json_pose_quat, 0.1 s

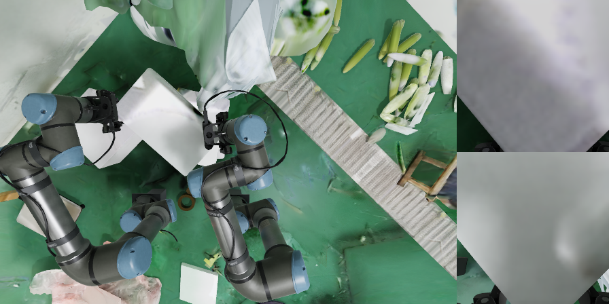R 431 -173 690, -5 33 -94, 99 12 -2, 68. L 504 175 690, 2 -25 -97, -99 -13 2, 68. Camera 452 -213 1565, -10 0 -99, 1 -100 0
{"right": {"position": [0.431, -0.173, 0.690], "rotation": [0.131, -0.656, -0.736, -0.106], "gripper": 0.068}, "left": {"position": [0.504, 0.175, 0.690], "rotation": [0.089, 0.745, -0.655, 0.090], "gripper": 0.068}}

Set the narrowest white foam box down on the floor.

{"right": {"position": [0.426, -0.186, 0.696], "rotation": [0.133, -0.654, -0.736, -0.112], "gripper": 0.058}, "left": {"position": [0.501, 0.156, 0.695], "rotation": [0.089, 0.742, -0.658, 0.095], "gripper": 0.059}}
